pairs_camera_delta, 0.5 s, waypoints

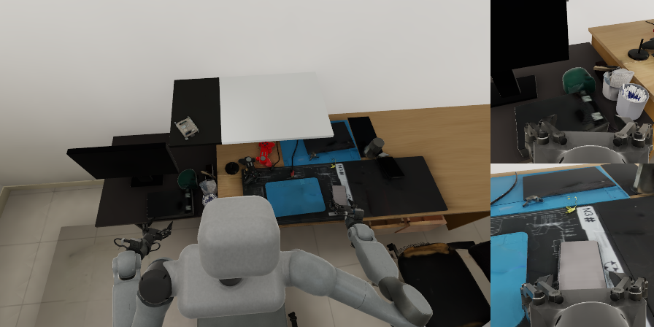R 513 194 1390, 4 -38 92, 100 4 -2, 88. L -388 269 1223, 18 -41 89, 98 19 -11, 89. Camera 1328, -1 -48 -88

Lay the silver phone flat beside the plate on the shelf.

R: position x=-1 y=+5 z=+13 rotation rx=+0.0 ry=+0.0 rz=-0.1 grip=+1
